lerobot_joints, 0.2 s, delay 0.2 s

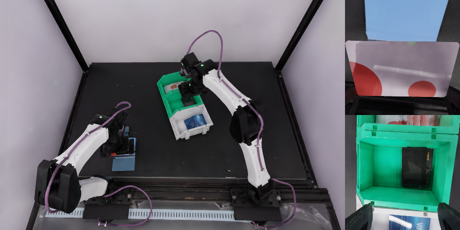R joints 31 128 124 -68 -1 9, 432 -38 151, 25 17 -95, 39 -92 -7, 64. L joints -14 70 44 -67 0 -23, 161 261 90, -4 0 -100, 15 -99 -1, 85. Camera -170 11 970, 51 3 -86, 2 -100 -2
{"right_j1.pos": 31.4, "right_j2.pos": 128.4, "right_j3.pos": 124.2, "right_j4.pos": -67.6, "right_j5.pos": -1.3, "right_j6.pos": 9.1, "right_grip.pos": 73, "left_j1.pos": -13.8, "left_j2.pos": 70.0, "left_j3.pos": 44.4, "left_j4.pos": -66.7, "left_j5.pos": 0.2, "left_j6.pos": -22.8, "left_grip.pos": 97}

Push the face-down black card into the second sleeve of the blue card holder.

{"right_j1.pos": 31.8, "right_j2.pos": 134.9, "right_j3.pos": 132.7, "right_j4.pos": -76.6, "right_j5.pos": 2.1, "right_j6.pos": 12.4, "right_grip.pos": 73, "left_j1.pos": -14.0, "left_j2.pos": 72.2, "left_j3.pos": 39.3, "left_j4.pos": -61.9, "left_j5.pos": -0.1, "left_j6.pos": -23.5, "left_grip.pos": 93}
